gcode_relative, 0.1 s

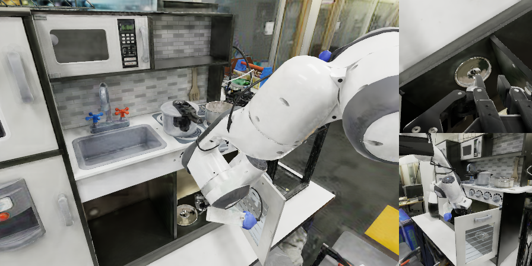R 535 115 275, 45 6 -89, 52 79 32, 22. Camera 115 531 916, 65 -58 -48, -65 -76 4

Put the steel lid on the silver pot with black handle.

G91 G1 X13.0 Y-3.8 Z-18.9 A-0.3 B-2.3 C-0.1 S18.3
